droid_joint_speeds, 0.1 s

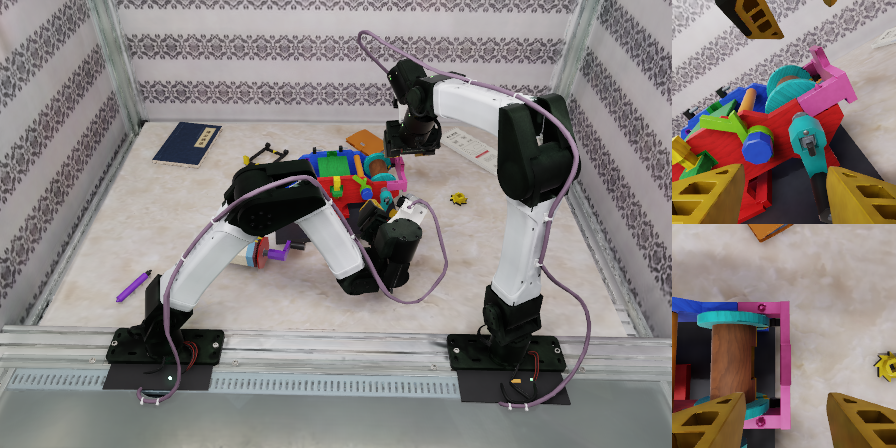R joints 26 97 82 -45 9 16, 391 -141 158, 50 7 -86, 13 -99 0, 42. L joints -75 131 65 56 -78 23, 279 -92 94, 100 6 -3, 3 -84 -53, 41. Camera -534 -14 820, 73 2 -69, 2 -100 0

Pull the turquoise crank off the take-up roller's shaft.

[0.00, 0.00, 0.00, 0.00, 0.00, 0.00, 0.55, 0.01, 0.18, 0.16, 0.32, -0.02, 0.28, 0.54]
